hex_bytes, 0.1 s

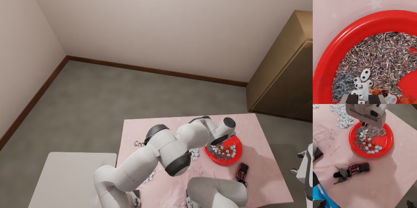R 642 829 227, -24 95 21, 66 0 75, 78. L 386 1119 449, 1 100 0, 94 -1 34, 10. Camera 1199, -2 82 57, 100 2 0

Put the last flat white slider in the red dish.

8008008008008008000007FD7FF84A800800800EB1
